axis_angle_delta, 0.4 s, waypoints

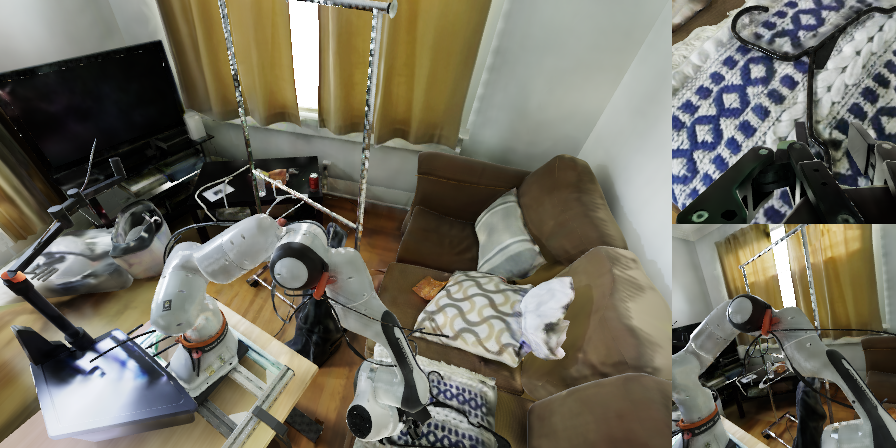R 213 -608 208, 55 -31 -78, -54 -84 -5, 33. Camera -196 -585 1303, 62 40 -68, 54 -84 0

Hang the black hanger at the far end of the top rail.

position: 1.6 -0.8 -0.7; rotation: 0.08 -0.81 0.58 1.2; gripper: 3.2
